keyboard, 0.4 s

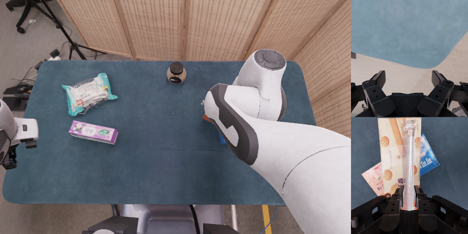R 214 669 272, 1 100 2, -43 2 -90, 17. L -566 655 115, -45 88 -15, 33 1 -94, 78. Camera 838, 0 94 35, 100 0 0

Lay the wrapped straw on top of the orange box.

R> d11 f25 w4
